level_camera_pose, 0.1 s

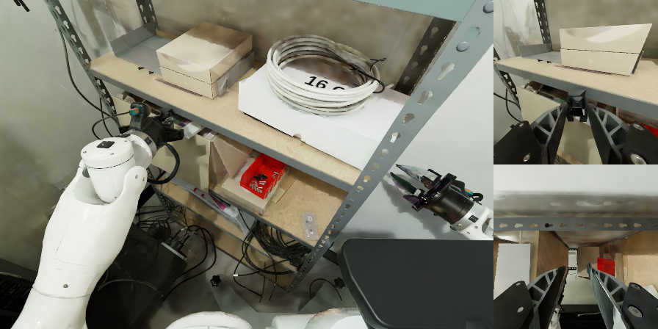R 406 529 377, -66 0 75, 0 100 0, 34. L -216 436 490, 9 35 93, 100 0 -9, 27. Camera 800, 0 79 61, 100 0 0
R602632344434500575500600500034 L446609373509535593600500491027

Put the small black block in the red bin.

R602632344434500575500600500035 L449613370510535593599500490000
